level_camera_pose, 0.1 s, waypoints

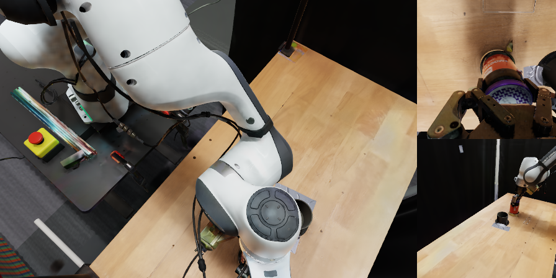R 120 693 35, 10 99 -11, 67 1 74, 71. Camera 785, 0 90 45, 100 0 0
R530673259510599489567501574071

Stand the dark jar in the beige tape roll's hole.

R531673258510599490567501574031
